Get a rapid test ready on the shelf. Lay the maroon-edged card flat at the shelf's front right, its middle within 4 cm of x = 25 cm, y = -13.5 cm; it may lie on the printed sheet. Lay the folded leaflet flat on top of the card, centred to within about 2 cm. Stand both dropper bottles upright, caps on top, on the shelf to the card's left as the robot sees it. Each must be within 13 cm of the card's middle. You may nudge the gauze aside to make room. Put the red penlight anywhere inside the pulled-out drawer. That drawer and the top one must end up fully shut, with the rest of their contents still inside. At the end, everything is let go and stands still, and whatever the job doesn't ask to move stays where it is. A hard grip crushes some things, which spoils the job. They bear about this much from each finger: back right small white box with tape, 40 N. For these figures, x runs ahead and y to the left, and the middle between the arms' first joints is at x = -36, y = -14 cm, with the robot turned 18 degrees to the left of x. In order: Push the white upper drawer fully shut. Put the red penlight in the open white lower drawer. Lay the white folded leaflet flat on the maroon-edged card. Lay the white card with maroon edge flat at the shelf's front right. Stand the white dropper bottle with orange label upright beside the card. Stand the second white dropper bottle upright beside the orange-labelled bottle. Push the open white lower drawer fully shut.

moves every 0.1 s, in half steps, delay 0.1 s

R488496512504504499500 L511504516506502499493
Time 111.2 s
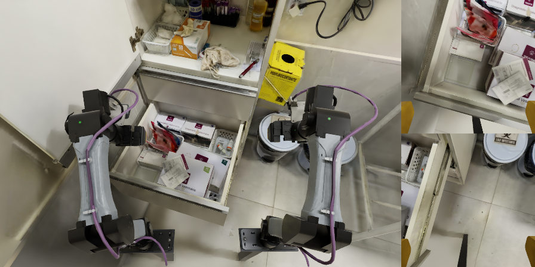C555 R571654351499589546600501500093 L435657352502589546600497500093

R478490523509508497500 L525508531512504498493
R451478553519518495487 L552516566525510498482
R436466578529530495487 L572514593539512496485
R422454602538542492481 L580506613552512494478
R421442621546552492487 L579494623560508494485
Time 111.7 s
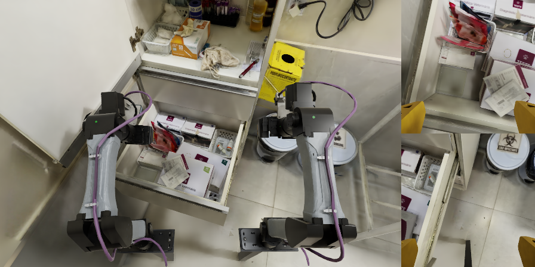C555 R560653357502586551600499499078 L444665360508587549600496491069

R426428636554560491482 L578482629564506493478
R433422643562562492488 L577474631566506493485
R452426654562560492483 L577474633564508491479
R467432663560556492489 L576480637562508490486
R490440669556548491487 L580488639559508490481
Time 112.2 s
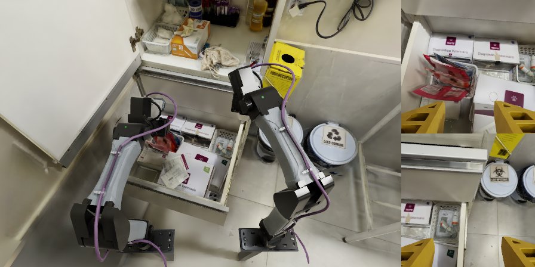C555 R540647383522571567597494475050 L460671380517569570598497480035

R502448667550538490492 L584486640559508490487
R513456640542528491493 L591480643559506486484
R519460617536522492500 L595474646562506484490
R527464578526516492500 L597472648560504484491
R528466553520512491500 L595466648558504483495
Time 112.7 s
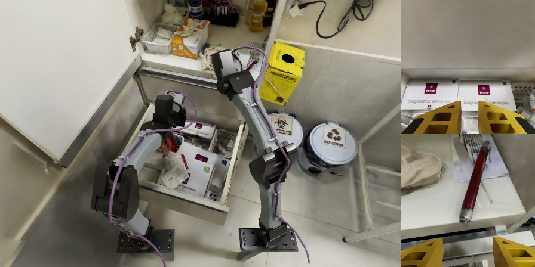C555 R535645410535555576591498459037 L476679401525551582596499472010

R522472528513508492500 L570440625549500484494
R517476517511508494500 L548418599543498485500
R516482513509508493500 L525412569535496488500
R516482513509506495500 L517424554526498488500
R514484513507506495500 L515450541518498491500
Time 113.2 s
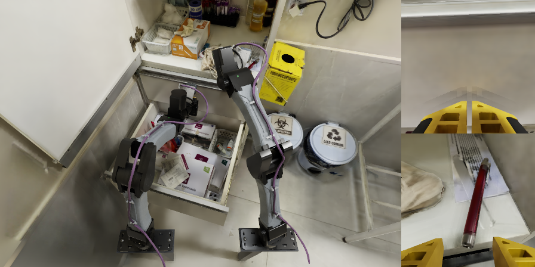C555 R537643416538550578590499457037 L489680422529534589595500469000

R514486513507506495500 L514468537511498494500
R512490510505506495500 L515468533511498494500
R512496504 L511468528511498494500
R506496503 L510468522511498494500
L509468520511498494500
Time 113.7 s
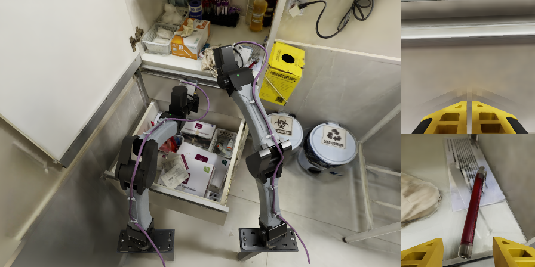C555 R538641417541547578589498454037 L490679425529532590595500469000

L509468520511498494500
L509468520511498494500
R498504498 L509468520511498494500
R498504498 L507470517511498494500
R498504498 L508470513511498496500
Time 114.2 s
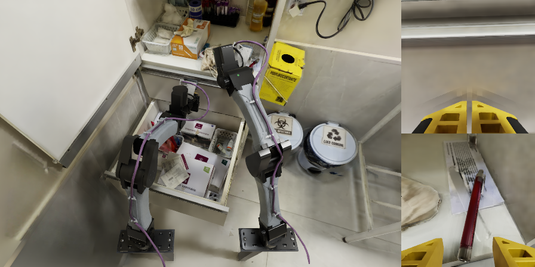C555 R538641417542546578589498454037 L490679426529532590595499470000

R498504498 L506470511511500496500
R498504498 L505470509511500496500
R498504498 L505470507509500495500
L505470507509500495500
R500504498 L505470507511500498500
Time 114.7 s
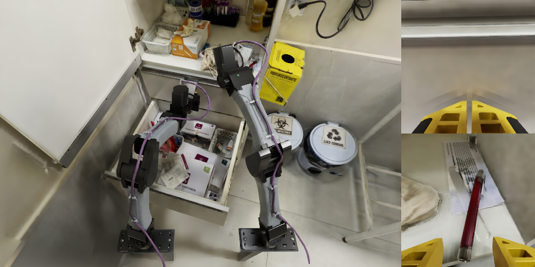C555 R538641417542546578589498454037 L490679427528532591596499471000

R500504498 L505470507511502498500
L505470507511502498500
L505470507511502498500
R500494498 L505470507511502498500
R500494498 L505470507511502498500
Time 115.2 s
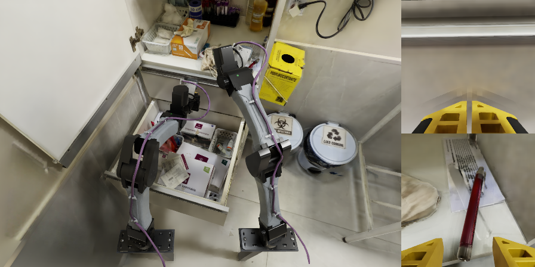C555 R538642417542547578589497454037 L490679427528532591596499471000

R500494498 L505470507511502498500
R500494498 L505470507511502498500
R500494498 L505470507511502498500
R500494498 L505470507511502498500
R500496498 L505470507511502498500
R500496498 L505470507511502498500
R500496498 L505472507511502498500
R500496500 L505470507511502498500
R507502509504500501500 L502474500511502498506
R513506520506502501500 L499476494511502498500
R516514527508504499500 L494480475511502498500
R516508527510504500500 L487484457511502498500
R509510522508502499500 L472466414507504497514
R506502513508500501500 L458438375504508499507
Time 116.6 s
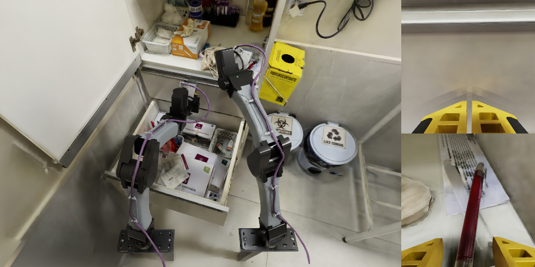C555 R540647421544547577588497452037 L489681424528530591596499471002

R505498509508500501500 L442418352506522499520
R505500505506500501500 L437420343504536501517
R506500503 L430458340495548505533
R504500501 L437500333486558510522
R504500499500500498495 L453526324480566511532
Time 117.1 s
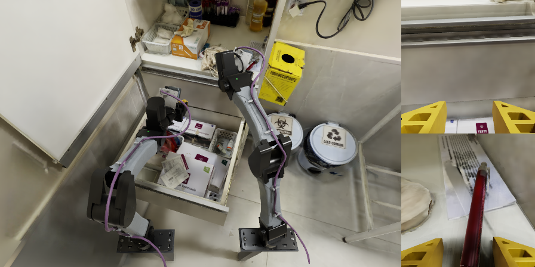C555 R541648423544544578587500452037 L475663401537522590593499462040

R505500497498500498495 L462532317476570510522
R505500497498500498493 L475530323476568508527
R503500496498500498493 L484532329477566506517
R503500496498500498493 L501538352477560502516
R503500496498500498493 L511532372478552498508
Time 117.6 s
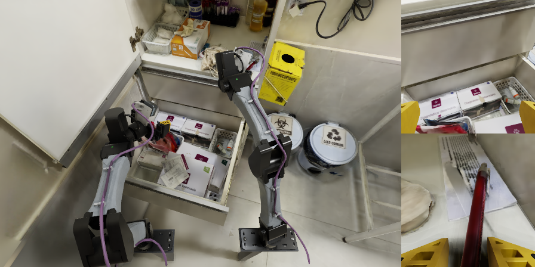C555 R541648423544544579587500451028 L460660379555528579581504442082

R505500497498500498493 L523518400485542495506
R503500496498500498493 L524506417489534492500
R502500498500500500493 L526506431491526492500
R502500500500500500493 L524502443493520491500
R500500500500500500494 L524502451493516491500
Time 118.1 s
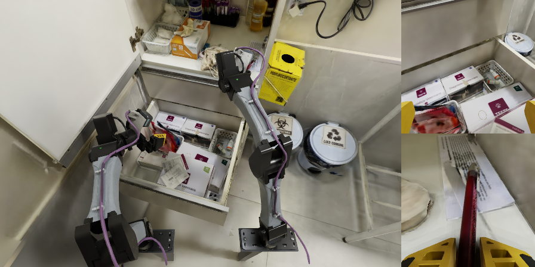C555 R541648423544544579588499452015 L458663368566535566570502429091

R500500500500500500495 L522500455493514491500
R500500500500500500495 L519498457493512491500
R500500500500500500495 L519498459495512491500
R500500500500500500506 L516498464495510491500
L513504472493508493500
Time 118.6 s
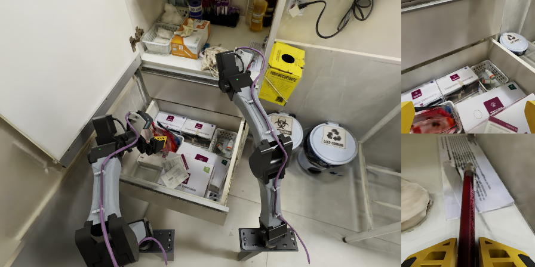C555 R541648422544544579588499452013 L459662365569534563567502426091

L509512481491504494500
L506516491491502494500
L503512496494500497500
L500510498
L500510500
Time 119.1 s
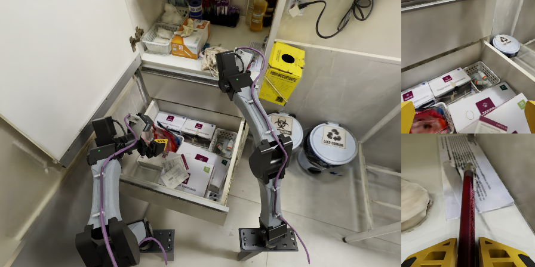C555 R541648422544544579588499452013 L461662362572534561565498424091

L500506500
hold
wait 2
R494484489
R486468477500498500500
R474464449498488502500
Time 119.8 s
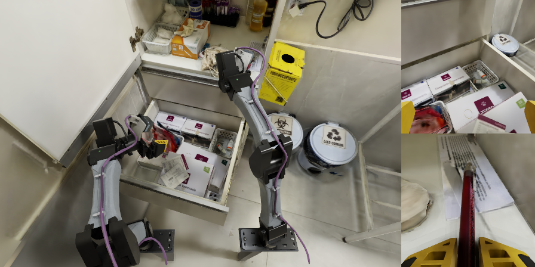C555 R541648422544544579588499452013 L461663362572534560565497424091

R466462425498478502500
R452468401499466504500
R438470396501456506500
R424482398503444509500
R413494400502434511500
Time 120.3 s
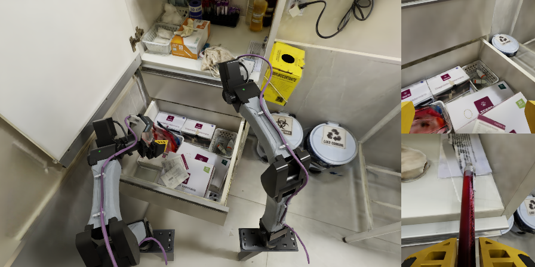C555 R539646404534550580593494464013 L461663361572534560565497424091

R406522409499420508500
R396540420495408507500
R392568443489400502500
R389584463486394500500
R392588480488392500500
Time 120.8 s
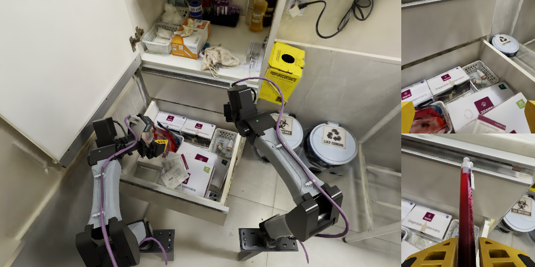C555 R529657383495559581599494510013 L461663362572534560565497424091

R401582485491392503500
R403578486495392505500
R399584485493388505500
R397612487489390502500
R399632485488392500500
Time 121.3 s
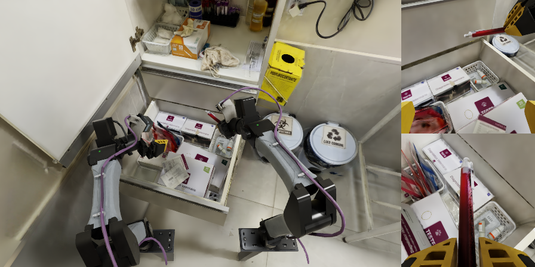C555 R519675379459569560581497559013 L461663362572534560565497424091

R405644488490408500500
R412648493494422501500
R418646502497442504500
R419648509501454504500
R428630506503466507500
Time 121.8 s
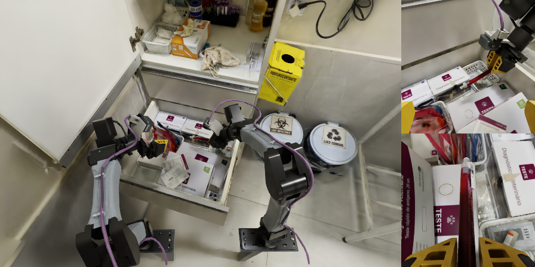C555 R507708379443578524542503591013 L461663362572534561565497424091

R439612504503474509500
R453574504504482511500
R459552505504486513500
R462542500502488512500
R463546494500490512500
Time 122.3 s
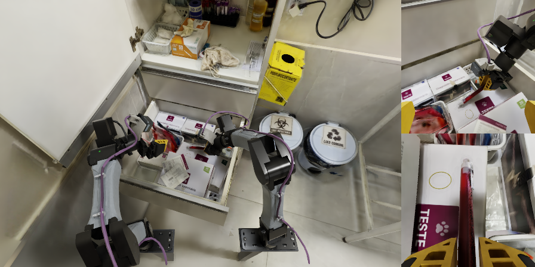C555 R503725380443579520534501594013 L461663362572534561565497424091

R465552488496490512500
R466554484494490509500
R466550486494490509500
R468550483492490509500
R473550479491490507500
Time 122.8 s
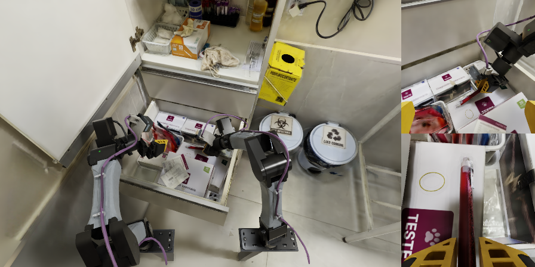C555 R502730382440577523533498594013 L461663362572534561565497424091

R476548476489492506500
R476544472489492504521
R478542472487492504521
R478538474487492504513
R477532478489492504500
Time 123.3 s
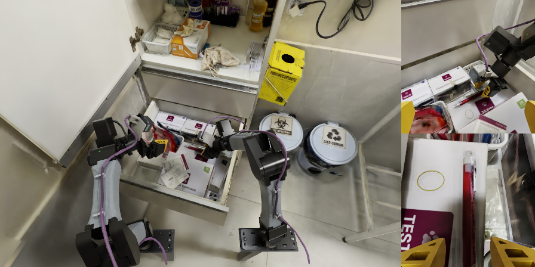C555 R501732382440576523533498594033 L461663362572534561565497424091

R477530478489492504500
R479524480491492505500
R484510489495494505500
R490500496
R498474500
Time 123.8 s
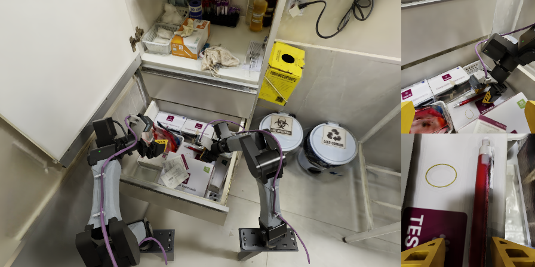C555 R499736379439577517530502595034 L461663362572534561565497424091

R504452501
R510404491502494502510
R515354480501488504510
R495324455506464511525
R478324427508440515521
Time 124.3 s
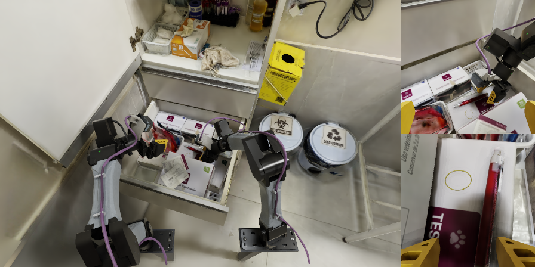C555 R498728376436576512525505597048 L461663362572534561565497424091

R463370394505422517526
R457414369501412516516
R443448355503406519517
R434460359509406522510
R443478383510418522509
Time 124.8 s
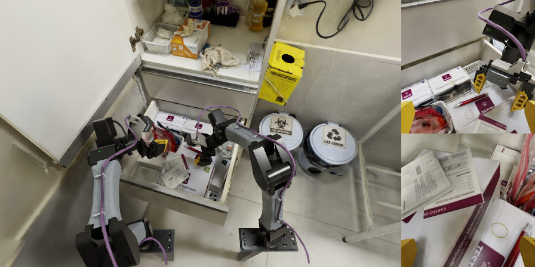C555 R490708364428568489483498599083 L461663362572534561565497424091

R452494403509430520505
R473500429504450515500
R486496451502466511500
R497488469499480506500
R503486482497490504500
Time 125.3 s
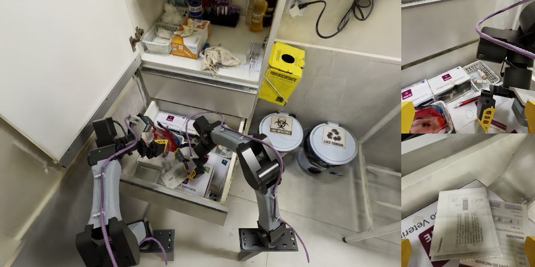C555 R478708347430561463444485581092 L461663362572534561565497424091

R504488487494494499500
R506490487492496499500
R508490487492498497500
R508492487490498496500
R508492487492500497500
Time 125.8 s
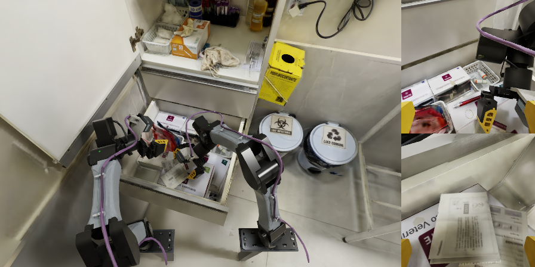C555 R478707347430560462441482579092 L461663362572534561565497424091

R506494491494500497500
R505498493
R503498496
hold
hold
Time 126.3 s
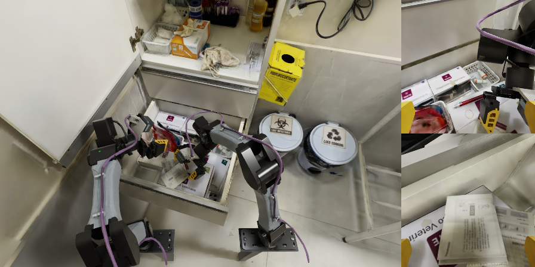C555 R479706345431560459441486579092 L461663362572534561565497424091

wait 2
R491518503500498500500
R483538503500496500500
R479554505
R477562506502494500500
R480552511504496503500
R486542514506498503500
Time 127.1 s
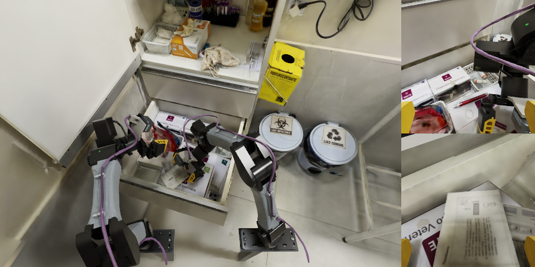C555 R477713344433560456439490579092 L461663362572534561565497424091

R487526514508498503500
R490516512508498503500
R490512511508498503495
R492512509508500503495
R492512509506500503494
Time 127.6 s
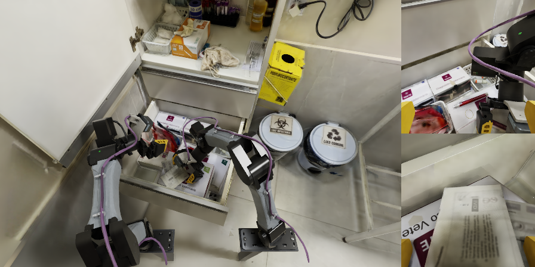C555 R476716345433560456439489578089 L461663362572534561565497424091

R493512507506500503494
R495512503504500501494
R498510502502500500494
R502508498500500498494
R504508499498500498494
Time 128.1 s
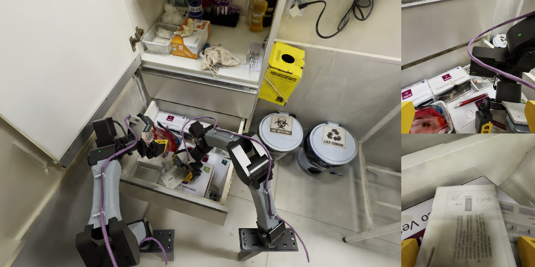C555 R475716346432560458439485578079 L461663362572534561565497424091

R505508497496500497494
R505508497496500497494
R505506497496500497495
R505506497496500497495
R505506497496500497507
R505506497
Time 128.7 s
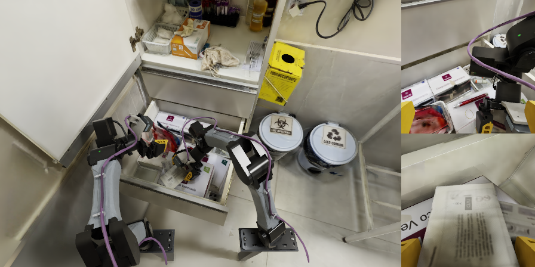C555 R475716347432560458439485578076 L461663362572534561565497424091

R505506497
R505506497
R505506497
R505506497
R505506497
R505506497
R503494494
R504484490
R504454487 L507514493500506500500
R505426483496504497500 L516528489500512498500
R529392497488516502500 L535558475503530494500
R549358510481530507500 L553578464505546493500
R576334531473544514500 L557570465508556489500
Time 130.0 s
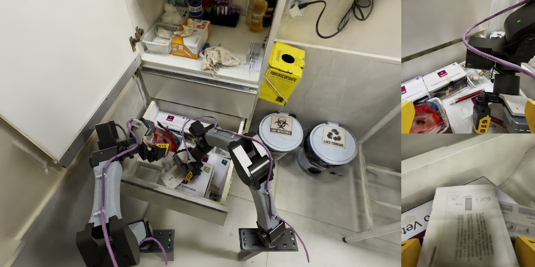C555 R475715346432561458439486578076 L461667360573535558564496423091

R593328552468556519500 L552560470510558488500
R591352550468554519500 L540540470508554487500
R579374536468548519500 L536522469509548485500
R550400515475532516500 L531502475509540485500
R534416504482522513500 L527496474507534485500
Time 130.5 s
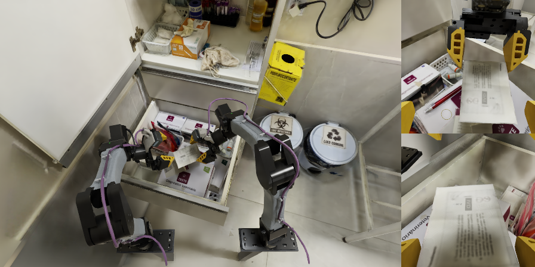C555 R491693358418550474467496594076 L468682357588533535538497407092

R517432495488514510500 L522492477503524484500
R511440494494510509500 L519490481500518486500
R509440493501506508500 L517488485498512486500
R509442493505506509500 L514484490496508487500
R509444493505504509500 L511486494494506487500
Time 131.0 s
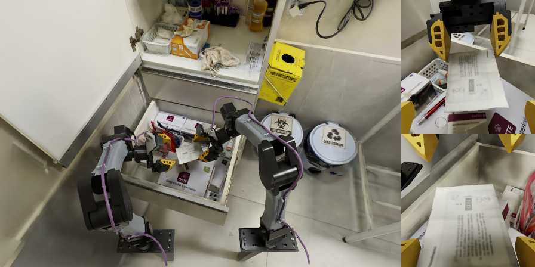C555 R494690358415546475475506597076 L471683354592531523524502403092

R509444495507504509500 L511486496492504487500
R507452495505504507500 L509486497492504487500
R505466497505502505500 L509490497492502488500
R500482498 L505492497493500491500
L503494496495500495500
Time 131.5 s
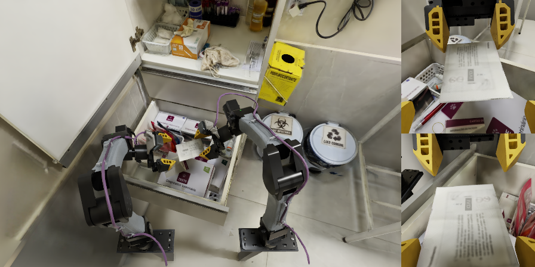C555 R495683358413543478476502597076 L472682354594527521522500402092

hold
hold
hold
hold
hold
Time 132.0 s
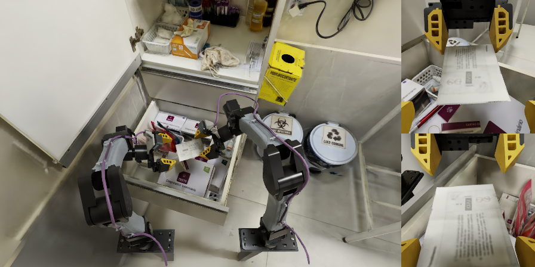C555 R495682357412543478477503597076 L472681353595525520522497402092

L510510502502498500500
L518518501502496498500
L526524500502494498500
L528518503504492499500
L528504513508492499500
L529498519510492500500
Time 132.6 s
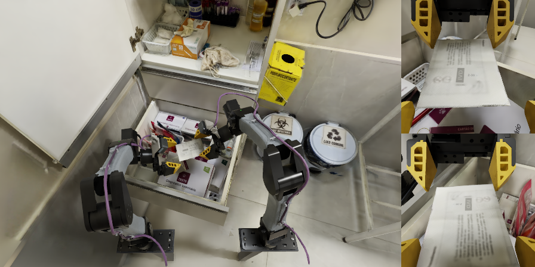C555 R495682357412543478477502597076 L477686352595525520522494403092

L519496519510492502500
L507494517510492502500
L499494516510492504495
L496496510508494503495
L497498504507494505494
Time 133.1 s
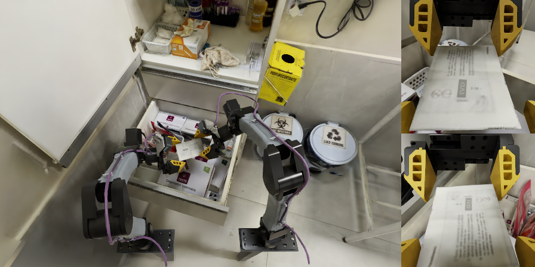C555 R495682358412543478477502597076 L480686353595523522524493403090

L498500502507496505494
L497500504507496505494
L497502506507496505494
L497504504503498505494
L500504502502498502494
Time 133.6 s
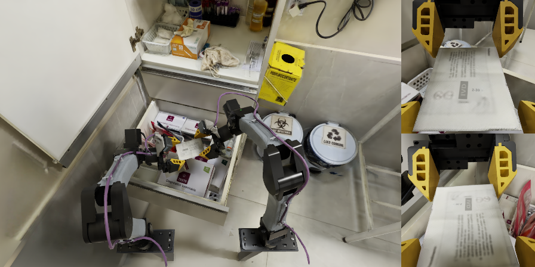C555 R495682358412543478477502597076 L480685354594523524525496403080

L500504500500500502494
L500502500500500500494
L500502500500500500495
L500502500500500500495
L500502500500500500507
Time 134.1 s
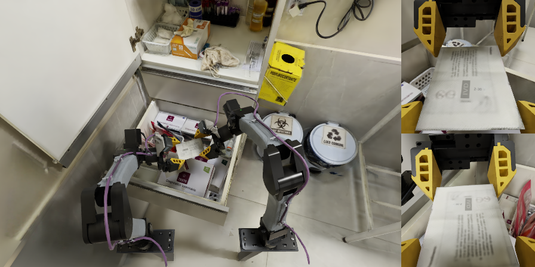C555 R495682358412543478477502597076 L480686354594523525526497403075

hold
hold
hold
R500502502500500500518
R500502500500500500518
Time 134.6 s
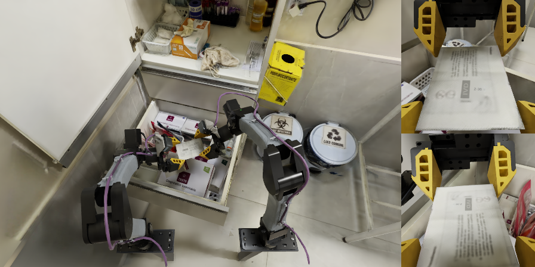C555 R495682358412543478477502597076 L480686354594523525526498403075

R500502500500500500511
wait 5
R508506501 L490486498500494500500
R514510502 L480476497500486500500
R529520507 L460440509500466500500
R539530507 L444412521498448502500
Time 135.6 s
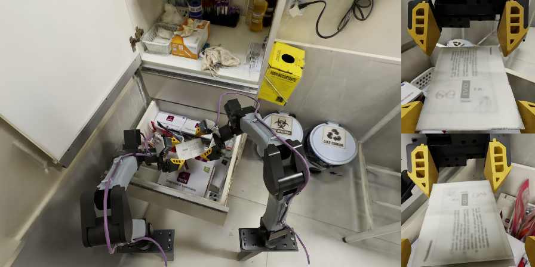C555 R497682359412543479477501597092 L479684353593524527529498404075

R505550493507492495500 L455392563496442501500
R467562480515484492500 L471388601494442499500
R426576467524478490500 L482386633490442496500
R402588465531474487500 L486380646494440497500
R409584475529478487500 L485382648496438497500
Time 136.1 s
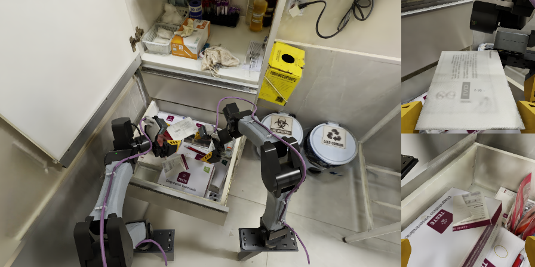C555 R494691358414547478472493596092 L475664365581525554556499417076

R419580484527484486500 L484382645498438498500
R446562495520492489500 L478400630498442498500
R464548496513496492500 L475420613496446499500
R481534495507500495500 L474452581494458499500
R489528492 L476474559492466499500
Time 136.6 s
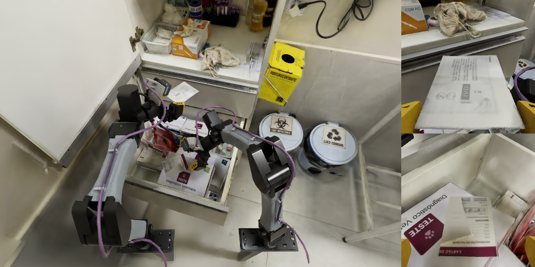C555 R481701356419555477461481590092 L476642388563524574576500435076

R494524489 L477492539492476501500
R494520487 L481496527494484501500
R494520485497498495500 L486496520498488500500
R495520483497498495500 L489496518500490500500
R496518485497498495500 L489494516500492500500
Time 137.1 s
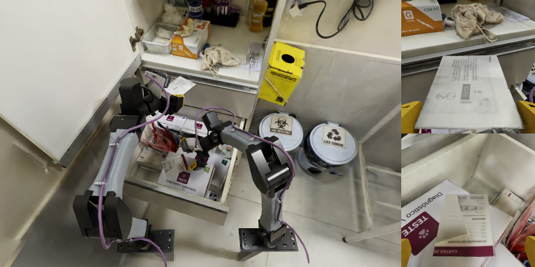C555 R481702356419555479462480590092 L474641392556527578582498442076

R498512489 L491494517502492500500
R498506498 L493492515502494500500
L494492509
L497492506
L500494502
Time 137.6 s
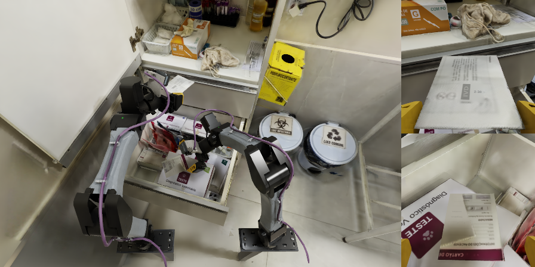C555 R480704355421557478461482590092 L473641394553527580584498445076

L500496502
L500496502
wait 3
R489518502500502502500
R477538504500506502500
R473550506500508502500
R472550511502508502500
